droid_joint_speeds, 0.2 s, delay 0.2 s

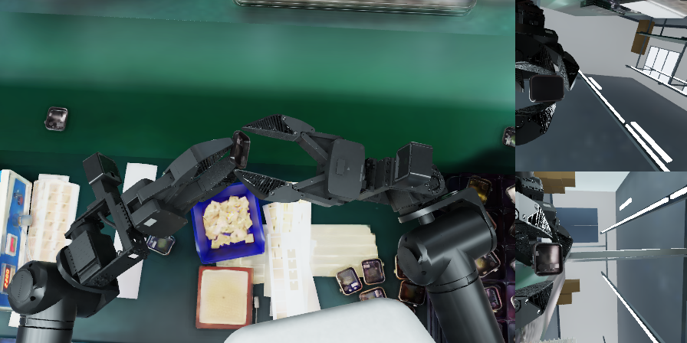R joints -4 -16 20 -112 -29 6 57, 374 78 320, 11 96 26, 99 -11 -2, 57. L joints 18 22 8 -113 143 53 6, 374 91 318, 56 -77 32, 6 42 91, 36. Camera 151 48 1089, 25 1 -97, 5 -100 0

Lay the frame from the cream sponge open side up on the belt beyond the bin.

[-0.03, -0.05, 0.06, 0.00, -0.04, -0.03, -0.05, 0.62, 0.00, 0.00, 0.01, 0.00, 0.00, -0.01, 0.01, 0.46]
